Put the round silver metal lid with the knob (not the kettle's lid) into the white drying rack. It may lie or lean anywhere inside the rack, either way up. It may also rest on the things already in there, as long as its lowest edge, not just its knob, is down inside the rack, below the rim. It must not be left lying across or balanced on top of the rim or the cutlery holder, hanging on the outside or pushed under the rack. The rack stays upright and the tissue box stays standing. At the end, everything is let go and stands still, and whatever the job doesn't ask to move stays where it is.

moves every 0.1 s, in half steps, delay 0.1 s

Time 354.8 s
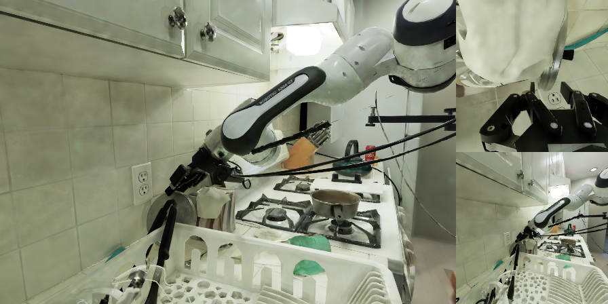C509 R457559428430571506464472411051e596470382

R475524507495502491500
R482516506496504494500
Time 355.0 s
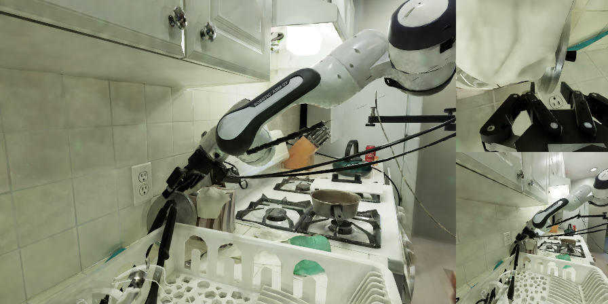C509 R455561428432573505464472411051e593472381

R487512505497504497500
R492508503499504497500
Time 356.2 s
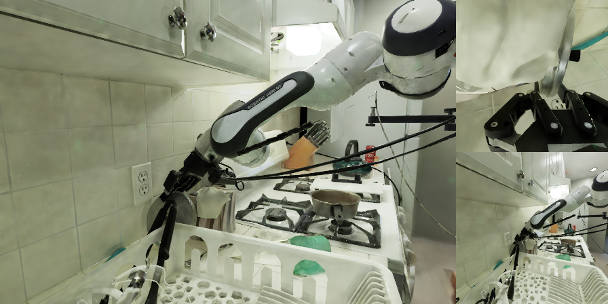C509 R453563429433574505462472412034e590473380

R501498498500500500471
R503502497500498500472
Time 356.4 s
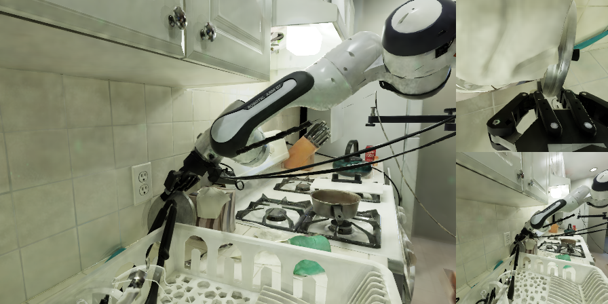C509 R453563429433574506461472412029e590473380

R503502497500498500472
R505502498501498498472
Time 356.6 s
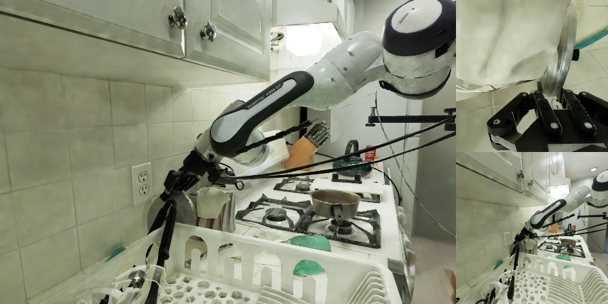C509 R453563429433574506461472412028e590473380

R505502498
R505502498
R505502498
R505502498
R503502497
R505502498
R505502498
R503502499
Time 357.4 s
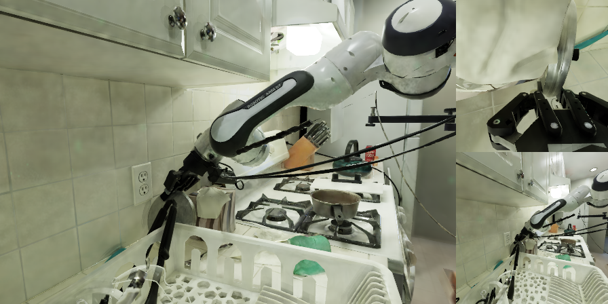C509 R453562429433574505462472412028e590473380

R503502499
R503502499
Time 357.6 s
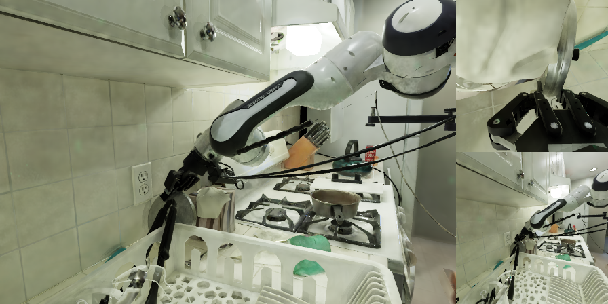C509 R453562429433574505462472412028e590473380

R503502499
R503502499
R503502499
R503502499
R503502499
R503502499
R503502499
R501498492501502503490
R500492485504502506490
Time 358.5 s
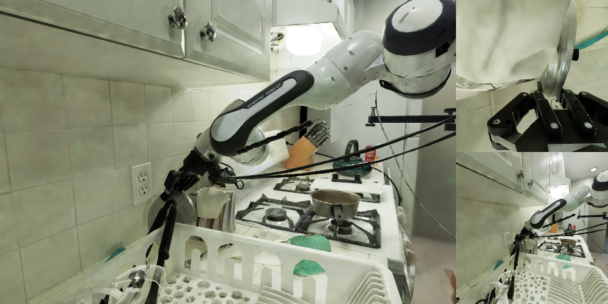C509 R453562429433574505462472412028e590473380

R504480469511506511490
R506466455517510516490
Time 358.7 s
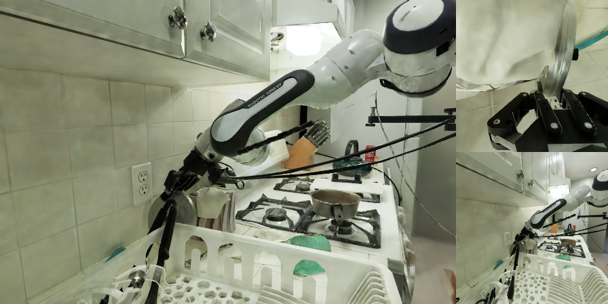C509 R453562428433574506462473412028e591472379

R534456454522516515490
R560446453524522514490
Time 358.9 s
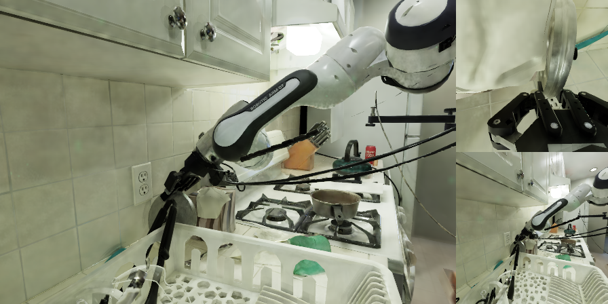C509 R454561426431571510462476411027e591470378

R590438459517520511490
R610428463511518511490
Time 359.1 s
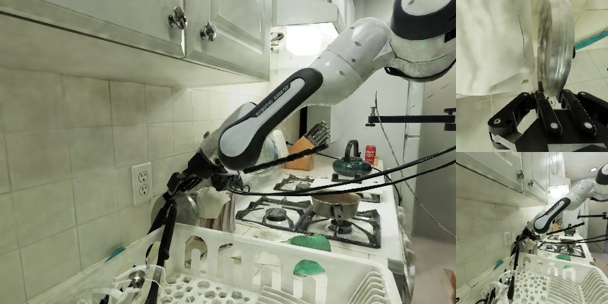C509 R458559423429568518459480411024e591465374

R626414461495510511478
R634402458487504512478
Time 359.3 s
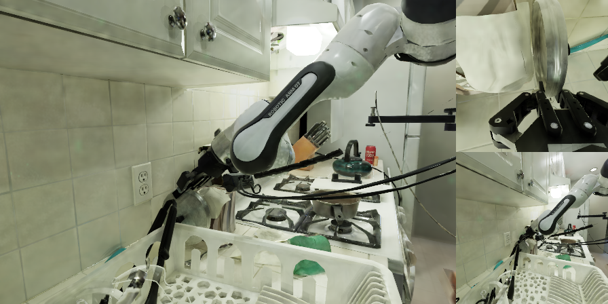C509 R466557421429567522455482412022e594458372

R628380436480496511478
R616370422479490509490
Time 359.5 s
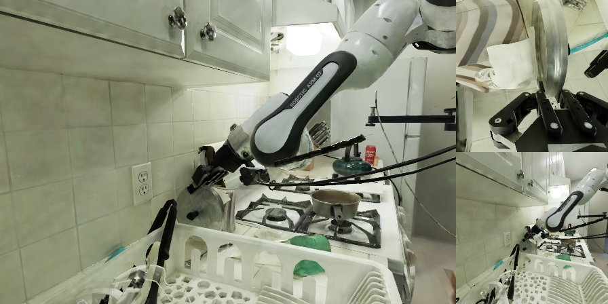C509 R476552419428567520455478414022e604452372

R579390429485492505490
R566384419487490501490
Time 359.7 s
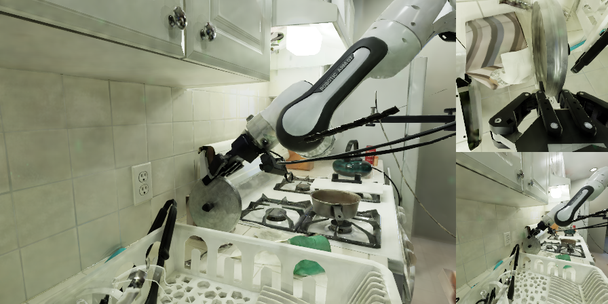C509 R486546415428568515457472414022e617447373

R530404437492494503490
R535382426490492503490
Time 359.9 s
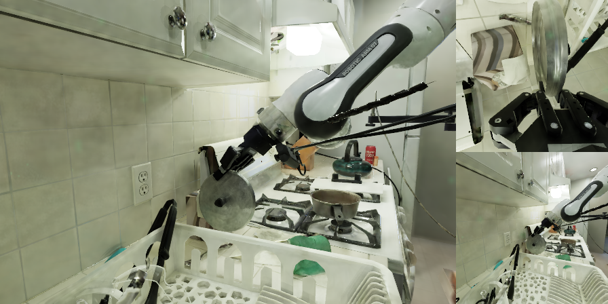C509 R493542410429570510459470414022e627444371

R540376413488492502490
R550364395487492501490
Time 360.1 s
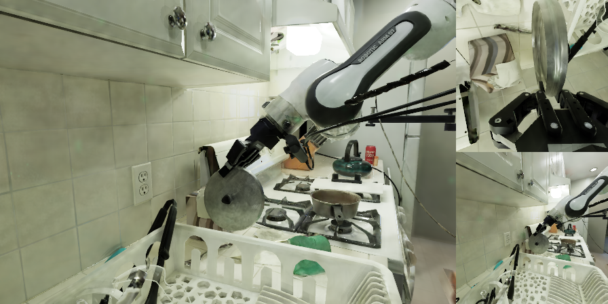C509 R497538403430571504461467414022e634442369

R543374379488494502490
R532388368490496504490
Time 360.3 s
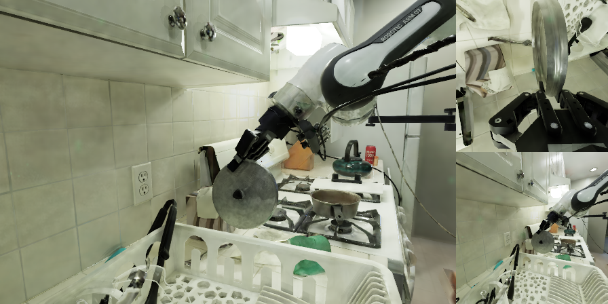C509 R502533394433574498462464415022e642439364

R513414363488498508490
R502434363489500511490
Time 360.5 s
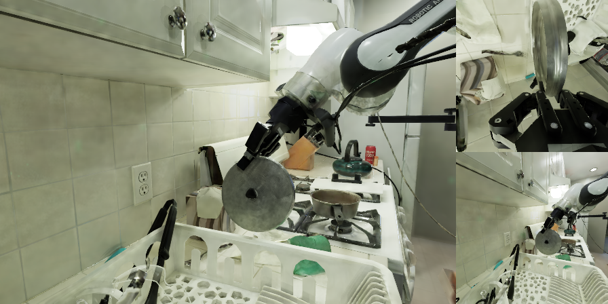C509 R507530382436577494463462415022e648437360

R497472391490500513490
R496500416494502515490
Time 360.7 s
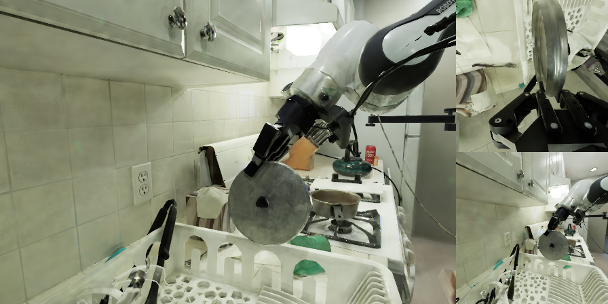C509 R510532370438578489463459417022e650436357

R491520459497504518490
R484534491501506520490
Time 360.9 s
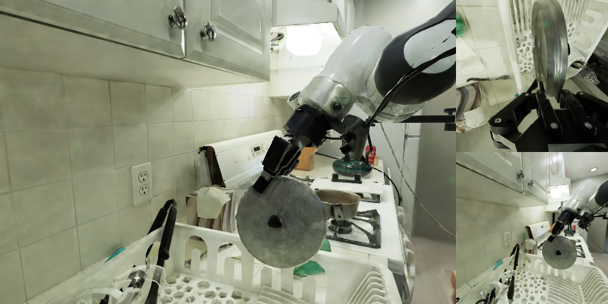C509 R513538362440579486463457418022e650436357

R475530514505506519490
R467522523507504520490
